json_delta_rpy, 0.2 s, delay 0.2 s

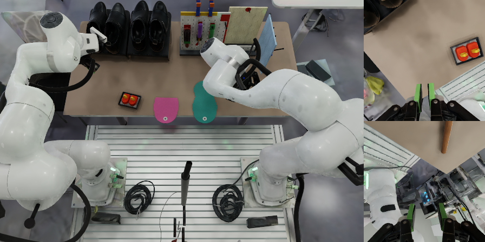R 268 -306 186, -21 -66 -72, 75 -58 32, 36. L 380 394 225, 15 -3 -99, -53 -85 -6, 10. Camera -262 12 1175, 39 0 -92, 0 -100 0

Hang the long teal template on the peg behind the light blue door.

{"right": {"position": {"x": -4.6, "y": 12.2, "z": -8.8}, "rotation": {"roll": -2.7, "pitch": -3.8, "yaw": 3.2}, "grip": 0.44}, "left": {"position": {"x": 0.9, "y": 25.6, "z": 8.9}, "rotation": {"roll": -0.7, "pitch": -0.2, "yaw": 5.7}}}
